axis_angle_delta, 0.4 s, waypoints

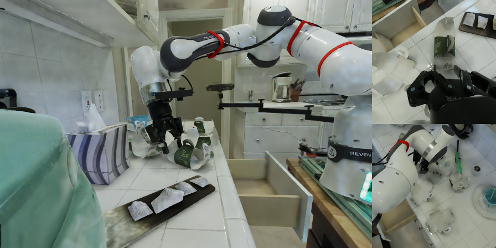R 537 -10 244, -32 19 -93, 55 83 -2, 60. Camera 428 550 450, 11 -97 -21, -99 -11 -2

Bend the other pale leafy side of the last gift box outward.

position: -1.3 1.0 -0.8; rotation: 0.62 0.72 0.30 8.0; gripper: 4.7
